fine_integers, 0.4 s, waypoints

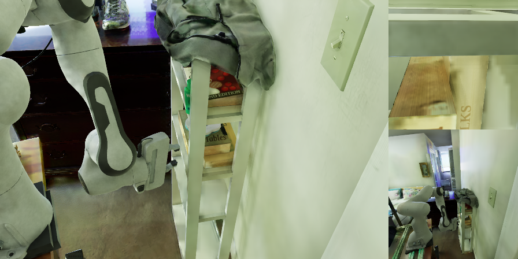R 416 184 -139, 98 13 -15, -15 2 -99, 53. Camera 174 -517 622, 30 69 -66, 92 -40 0
41564,18358,-13874,-13583,12323,-10159,5310

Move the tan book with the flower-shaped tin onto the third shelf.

41403,19052,-12673,-13890,11721,-9604,5321
